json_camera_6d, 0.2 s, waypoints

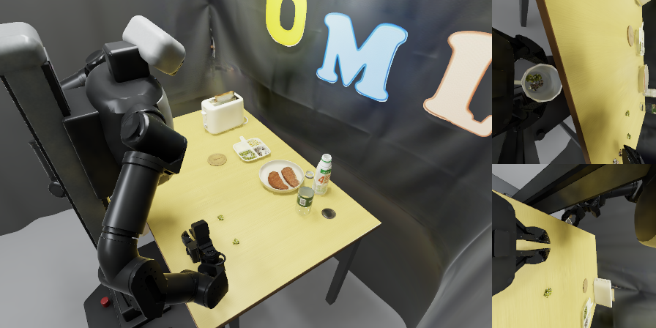R -218 258 1123, -47 -22 85, 87 -28 41, 11. L -466 250 1323, 69 45 57, 21 63 -75, 80. Camera 962, 0 -76 -65
{"right": {"position": [-0.218, 0.258, 1.123], "rotation": [-0.153, -0.933, -0.325, 0.868, -0.284, 0.408], "gripper": 0.011}, "left": {"position": [-0.466, 0.250, 1.323], "rotation": [0.695, -0.637, -0.335, 0.214, 0.627, -0.749], "gripper": 0.080}}

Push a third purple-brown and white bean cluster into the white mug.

{"right": {"position": [-0.193, 0.314, 1.069], "rotation": [-0.154, -0.966, -0.209, 0.934, -0.212, 0.288], "gripper": 0.011}, "left": {"position": [-0.466, 0.249, 1.323], "rotation": [0.694, -0.636, -0.336, 0.213, 0.628, -0.749], "gripper": 0.039}}
